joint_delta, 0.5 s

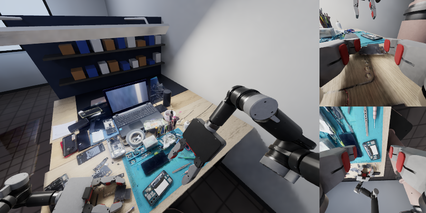R joints -37 87 -145 101 70 -101 -33, 303 -91 126, -18 41 -90, -92 -39 1, 106. L joints -80 -66 88 -73 -106 91 115, 234 184 24, 8 -99 -15, -100 -7 -3, 67. Torso joints 15. Base. Camera 77 1 691, 78 -1 -62, -2 -100 0

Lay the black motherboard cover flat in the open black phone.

L726396400258510363459499 B500500500
